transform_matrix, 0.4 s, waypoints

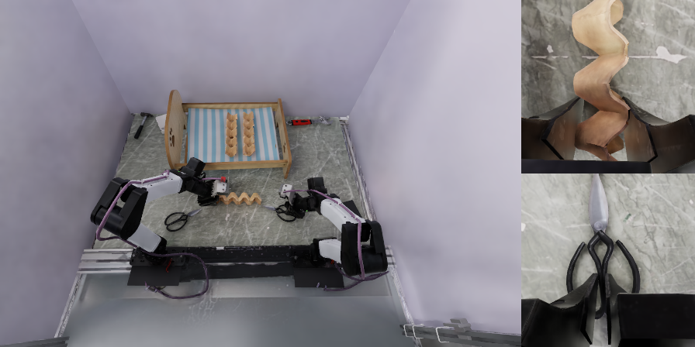R 189 -194 19, 19 67 -72, 95 -30 -3, 9. L 235 112 25, 3 -66 -75, -100 -1 -4, 43. Camera -193 -20 974, 51 -5 -86, 0 -100 6
right matrix: 0.233 0.954 0.190 0.189 0.681 -0.299 0.668 -0.194 0.694 -0.026 -0.719 0.019; gripper: 0.009
left matrix: -0.022 -0.999 0.032 0.235 -0.749 -0.005 -0.663 0.112 0.663 -0.039 -0.748 0.025; gripper: 0.043

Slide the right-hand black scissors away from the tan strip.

right matrix: 0.276 0.930 0.244 0.167 0.662 -0.368 0.653 -0.225 0.697 -0.019 -0.717 0.026; gripper: 0.003
left matrix: -0.022 -0.999 0.035 0.234 -0.749 -0.007 -0.663 0.112 0.663 -0.041 -0.748 0.020; gripper: 0.040
